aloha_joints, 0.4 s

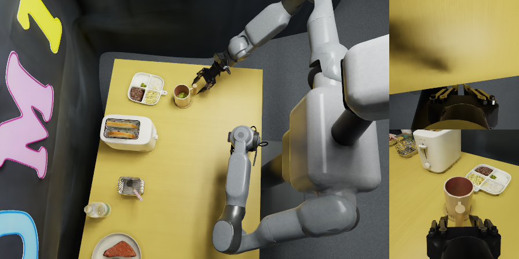R joints 49 6 -129 103 72 3 -6, 446 -346 73, 59 38 -71, 54 -84 0, 54. L joints 7 -71 63 -111 -158 4 -79, 150 -92 88, -29 -19 -94, -4 -98 20, 16. Camera 391 251 1391, 3 -28 -96, -100 -9 0
[0.122, -1.236, 1.106, -1.943, -2.766, 0.065, -1.383, 0.17, 0.850, 0.097, -2.254, 1.790, 1.265, 0.055, -0.097, 0.61]

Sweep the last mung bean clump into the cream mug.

[0.122, -1.236, 1.106, -1.943, -2.766, 0.065, -1.383, 0.18, 0.928, -0.289, -2.039, 1.903, 0.993, -0.251, -0.300, 0.68]
